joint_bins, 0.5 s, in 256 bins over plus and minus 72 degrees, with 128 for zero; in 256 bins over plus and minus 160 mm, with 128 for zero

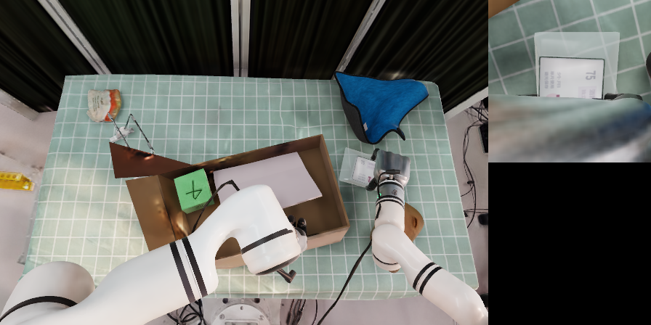R joints 47 -89 29 -70 2 53 -71, 522 -351 16, 6 21 -97, 96 -26 0, 76, tips -22 81 137, -30 145 144, -35 81 90, -47 85 70, -64 83 60. L joints -111 -76 -35 -62 54 -68 -238, 398 -46 221, 76 41 -51, -51 -12 -85, 27, tips 31 95 117, 54 119 135, 46 80 79, 61 79 68, 78 78 56. Camera 301 20 844, 28 -1 -96, 3 -100 2

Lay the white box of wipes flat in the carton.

128 131 128 125 129 130 127 70 128 130 127 128 128 128 128 128 128 128 128 128 128 128 128 131 122 123 145 121 114 152 213 134 117 140 129 146 131 128 128 128 128 128 128 128 128 128
